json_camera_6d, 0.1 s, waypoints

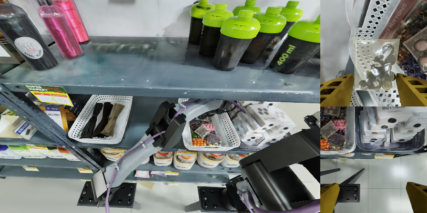R 427 134 371, 1 25 97, 100 0 -2, 93. L 182 5 667, -30 0 95, 43 89 13, 57. Camera 584, 0 -67 -74
{"right": {"position": [0.427, 0.134, 0.371], "rotation": [0.009, -0.968, 0.253, 1.000, 0.005, -0.016], "gripper": 0.093}, "left": {"position": [0.182, 0.005, 0.667], "rotation": [0.852, -0.449, 0.268, 0.430, 0.894, 0.130], "gripper": 0.057}}

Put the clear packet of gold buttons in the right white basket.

{"right": {"position": [0.426, 0.134, 0.370], "rotation": [0.010, -0.968, 0.252, 1.000, 0.007, -0.015], "gripper": 0.093}, "left": {"position": [0.191, 0.042, 0.665], "rotation": [0.880, -0.380, 0.285, 0.441, 0.876, -0.197], "gripper": 0.050}}
